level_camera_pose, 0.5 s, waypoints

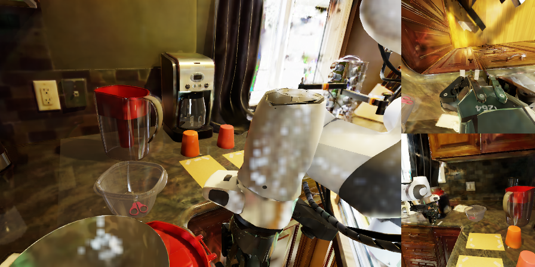R 77 397 268, -11 99 -4, 36 0 -93, 32. Camera 416, 1 37 93, 100 -4 0
R519599317489599496536500407032

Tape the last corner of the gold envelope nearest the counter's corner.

R516601316488599495535500406031
